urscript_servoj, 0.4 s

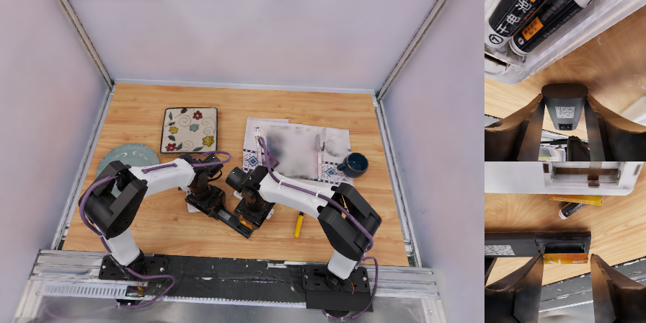R joints 54 102 67 -55 -1 87, 152 -36 45, -1 -1 -100, -53 -85 1, 43. L joints -38 103 57 -43 11 -97, 194 66 14, -11 -16 -98, 85 -52 -1, 39. Camera -106 -17 937, 47 1 -88, 4 -100 1
servoj([0.9470, 1.7841, 1.1760, -0.9629, -0.0148, 1.5126]) # right
rq_move(135) # right
servoj([-0.6713, 1.7941, 1.0027, -0.7567, 0.1868, -1.6900]) # left
rq_move(146) # left

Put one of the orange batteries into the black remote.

servoj([0.9617, 1.7789, 1.1860, -0.9714, -0.0176, 1.5156]) # right
rq_move(170) # right
servoj([-0.6720, 1.7914, 1.0014, -0.7640, 0.1933, -1.6891]) # left
rq_move(188) # left
